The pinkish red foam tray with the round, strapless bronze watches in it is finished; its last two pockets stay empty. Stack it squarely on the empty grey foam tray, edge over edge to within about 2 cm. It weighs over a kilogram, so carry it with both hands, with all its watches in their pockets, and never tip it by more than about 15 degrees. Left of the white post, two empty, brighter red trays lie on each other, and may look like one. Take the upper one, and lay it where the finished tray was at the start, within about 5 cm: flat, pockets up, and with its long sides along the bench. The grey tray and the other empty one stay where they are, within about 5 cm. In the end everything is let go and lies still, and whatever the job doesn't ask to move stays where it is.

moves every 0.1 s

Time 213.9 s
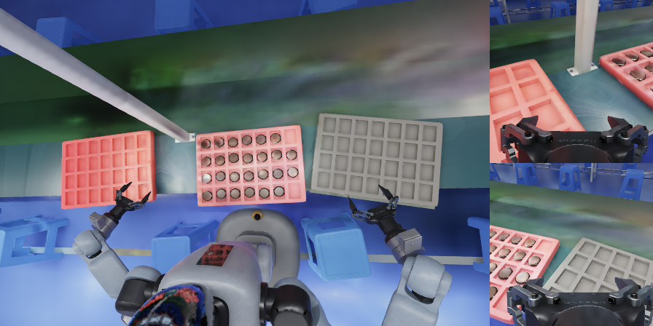C578 R564726255471563572593501536103e559692115 L343762259533559574592499460104e367736131

R490504504498495498500 L505501497497500498460
R481508508497491497500 L510501494495501495460
R465513514495483495500e533468522 L517501490492502492463e481480488
R456518518493479493500e542460534 L520503488490501491482e476473485
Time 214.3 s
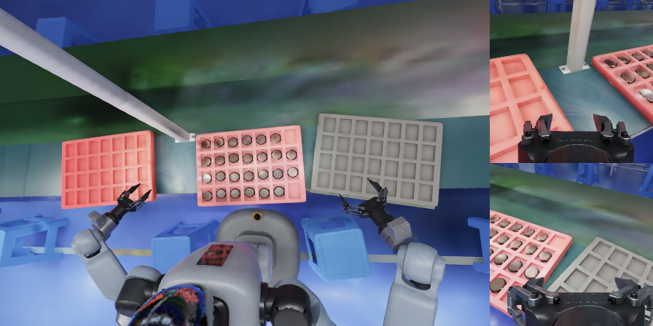C578 R557728258465566566588499548103e565687119 L346762257538561570591490460064e364733130

R449522521491475491500 L525507482486501489493
R446523523491473490500 L530506481484502486500
R443523523491473490500 L532504481483503485500e433407482
R445524522491474489500 L533512473479503485500e436404496
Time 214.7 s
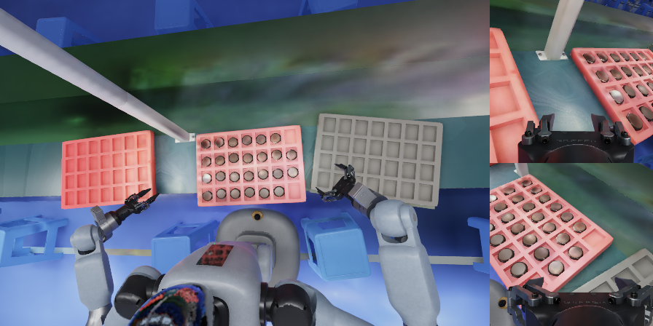C578 R535737267455579543564495576103e584676145 L358761252551564557586465462058e346711123

R445523523491475488500e527480595 L533514471479503485500
R446523523491476488500 L531512473481502485500
R446522524492478486500 L530511477481502485500e466449528
R447522525492479484500 L530511478481502485500e467456536
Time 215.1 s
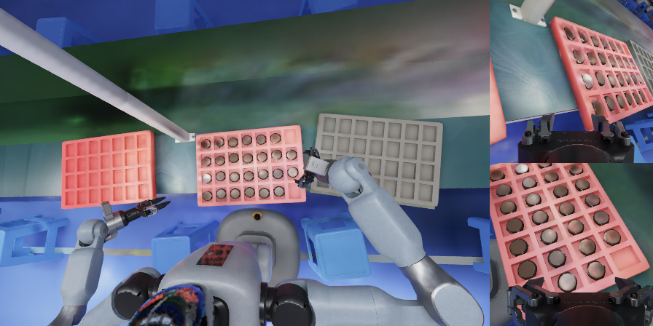C578 R509748277463592515530497595103e588666192 L374764241570561536571434475058e328684132

R445521525493480482500 L527514481482502485500
R450520528496483479500 L525517484482502485500
R456520529498485476500 L521518489482502486500e475484555
R455523528498486476500 L519520492483502487500e476484564
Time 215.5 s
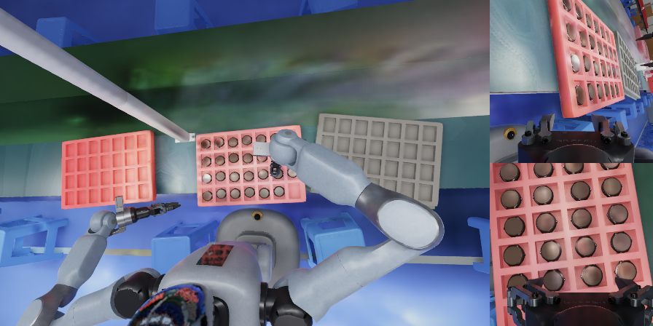C578 R488755285484599502508499600103e566643233 L384769237583552522555417489058e318677148

R466530524499489481500 L514521493486501489500
R476537520499492487500 L510520495488501490500
R492537509499497493500e456507527 L506515498491501493500e492491555
R498530504e472503514 L503512500493501496500
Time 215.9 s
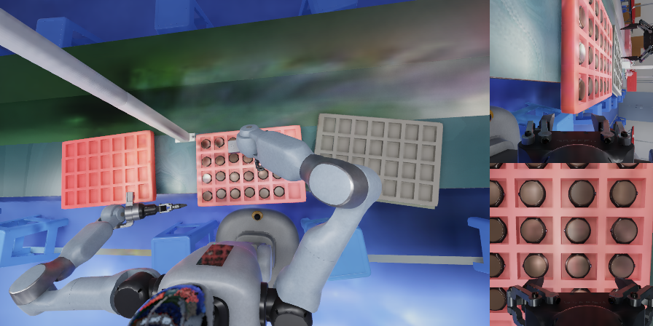C578 R476769291503600500495500600103e535637254 L390775236590541512541409502058e312673173

R504515503 L501507498496500498500
R502505502 L499504498
hold
hold
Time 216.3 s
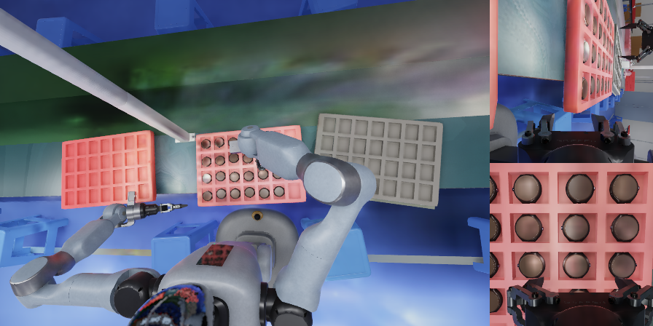C578 R477772292504600501495499600103e532637255 L390777236591540511540408506058e312672178

hold
hold
Le500507490
Le501516478
L500499503e503522471
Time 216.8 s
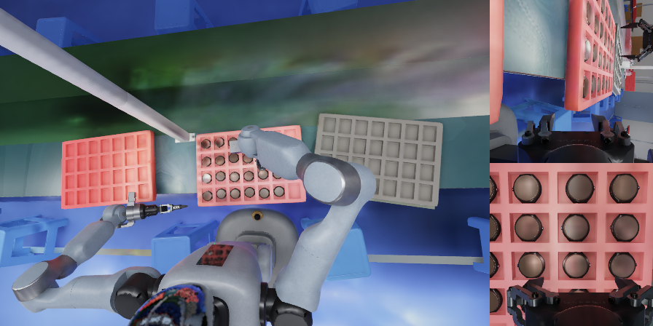C578 R477772292504600501495499600103e532637255 L390776235591540511540408506058e312675173

L501499503e505525471
L502502497e504519479
L504504493
L504504493
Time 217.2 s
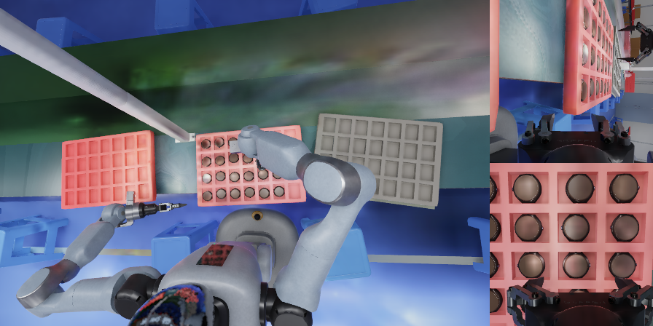C578 R477772292504600501495499600103e532637255 L389776236591540512540408505058e313679168

L503503496
L502501498
hold
hold
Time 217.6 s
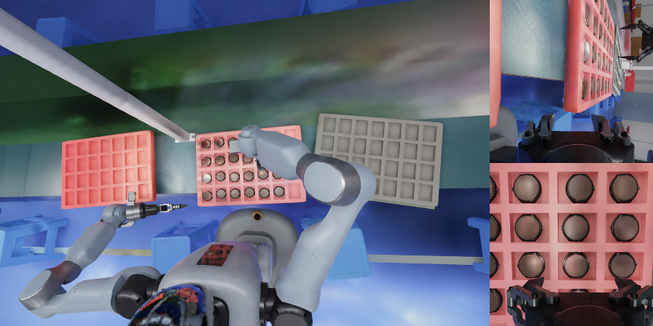C578 R477772292504600501495499600103e532637255 L390776236591540511540408506058e313681167

hold
hold
hold
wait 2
R502508499 L510504501
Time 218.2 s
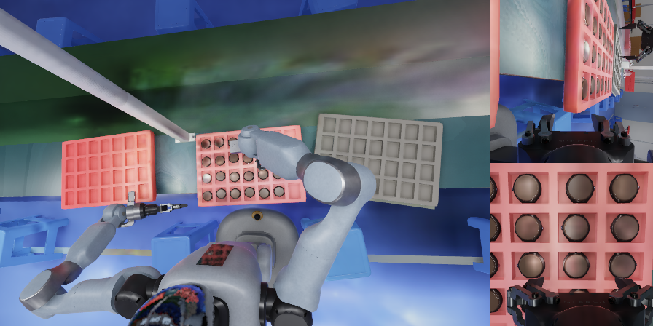C578 R477773292504600501495499600103e532638255 L390777236591540511540408506058e313681167

R503517499 L520507502
R504521498e486502506 L526507503e498499522
R503519499e481498506 L526507504e499506515
R503513501 L523508502
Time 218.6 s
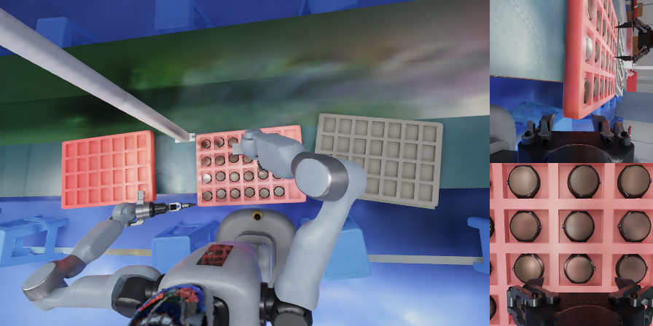C578 R478780292504600501495500600103e528639257 L400781236591541511540409506058e313683172

R502510502 L522507502
R501510500 L520506504e503515501
R501510500e487499504 L519505504e501510506
R501506500500500500460e487496502 L510503502500500500460
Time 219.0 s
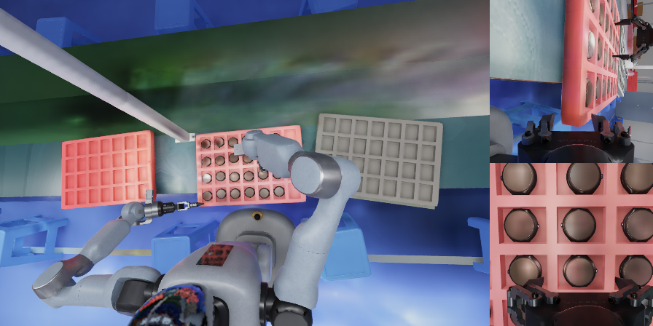C578 R478784292504600501495500600099e526640258 L407784237591540511540409506053e314689171

R502500502500500499460 L504500501500500499460
R501499500500500500460 L500500501500500500460
R500499500500500500460 L499500502501500500460
R500499500500500500460 L499500502501500500460
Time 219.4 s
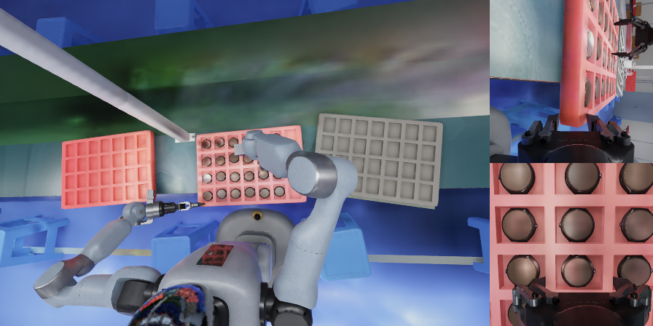C578 R479785292504600501495499600095e524640258 L408784237591540511539408506042e314690171

R500498500500500500460 L499500502500500500460
L499500502
hold
hold
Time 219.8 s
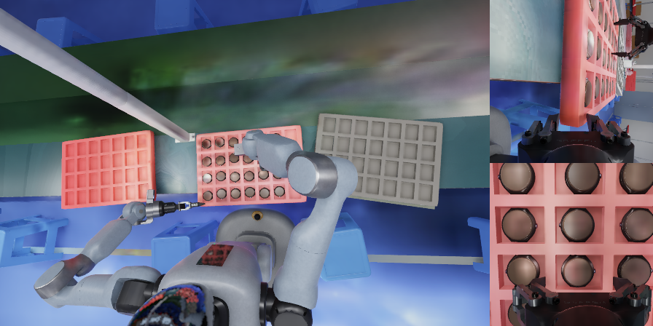C578 R479785292504600501495499600095e524640258 L408783237591540510539408506042e314691171

hold
R500492499 L499493501
R499486499 L499487501
R499479500 L499480501e493461524
R500476500 L500477500e494452532
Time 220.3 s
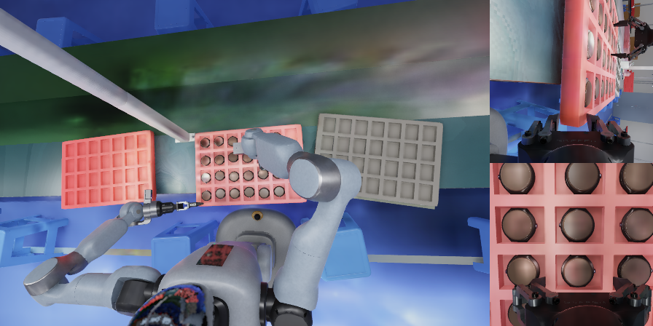C578 R479779292504600501496499600095e525635256 L408777238591539511539408506042e312681177

R502474500e495476489 L502475499
R504474499e495475488 L505476499
R505479499 L506480498
R504484499 L505485497e505467528
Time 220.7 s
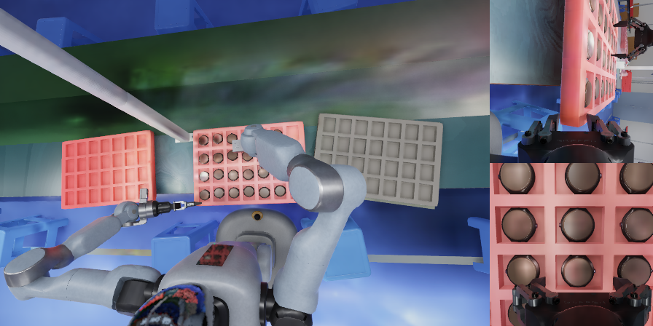C578 R480769292504600501496499600095e525627252 L409768238591539511539408506042e312665187

R502492498 L503493497e504479520
R501497499 L502499498
L501501497
L500501498
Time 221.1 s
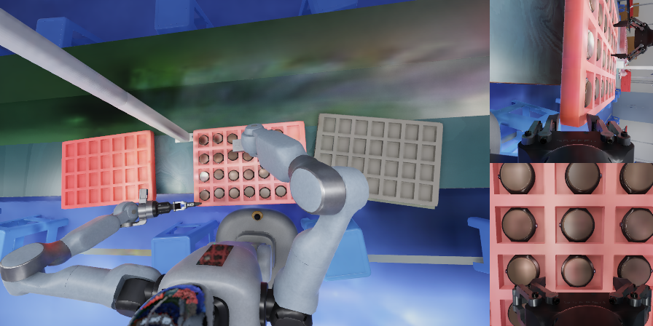C578 R481768292505600501496499600095e525626251 L410767238591539511539408506042e313662191

L500501498
L500501498
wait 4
R509500500 L508500501
R518500500 L517500502
R532500499499502500490 L529499504501501500490
R540500499 L536499505
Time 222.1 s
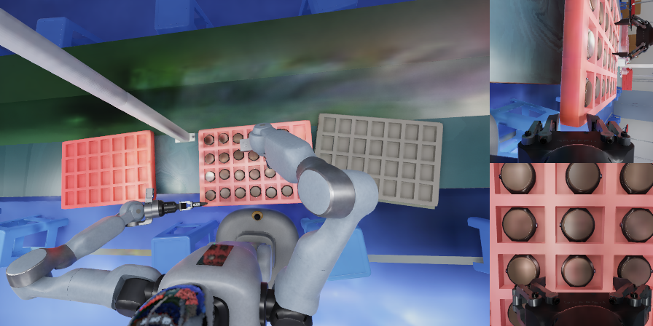C578 R487768293504600501495499600095e529625250 L416767238591540510540408506042e312668186

R550499500500503500490 L545498507501502500490
R556499501500504499490e524493484 L551497509e513577468
R561498502500504499490e525495483 L555495512502503499490
R561498503501503500490 L556494510501503499490
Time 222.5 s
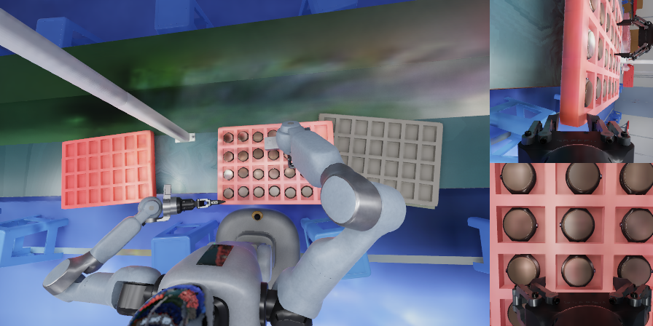C578 R509768292505600500498501600095e539624244 L436768240591541507540409506043e316697172

R561498503501504500490 L557494511502503499490
R561499502500504500490 L557495510501503499490e522548523
R561499502500504500490 L557494510501503499490e524544528
R561499503501503500490e530508481 L557494510502503499490
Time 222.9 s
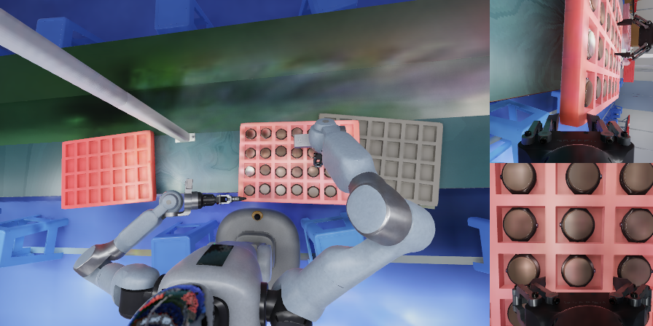C578 R536767293505600500502500600095e551624236 L461768244591541503541409503043e326719182

R561499503501503500490e530510481 L557494509501502499490
R561499502500504500490 L557495509501502499490e532534536
R561498503500504500490 L557495511501502499490e532527542
R561498504501504500490 L556495512501503499490
